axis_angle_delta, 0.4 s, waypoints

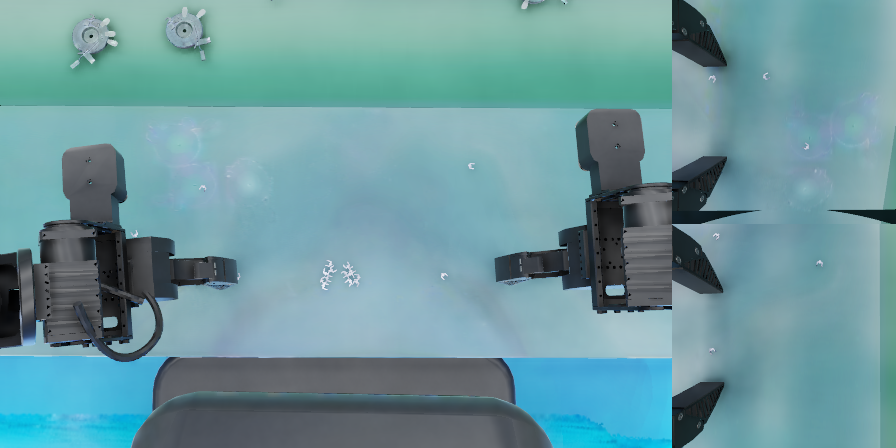R 232 -242 -3, 0 7 -100, 5 -100 -7, 98. L 216 172 -5, 2 -8 -100, 10 -99 8, 100. Camera 150 -6 850, 15 0 -99, 1 -100 0

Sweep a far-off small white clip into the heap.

right position: 0.0 0.0 -0.2; rotation: -0.43 -0.06 0.90 0.4; gripper: 9.8
left position: 1.1 -6.0 0.0; rotation: -0.51 0.49 -0.71 0.3; gripper: 9.8
